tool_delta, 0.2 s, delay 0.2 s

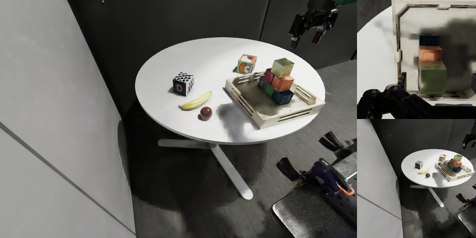R 424 285 610, 0 100 -2, -96 0 -27, 85. Camera 534, -5 71 70, 100 7 0

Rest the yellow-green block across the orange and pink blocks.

R504500498501498500501
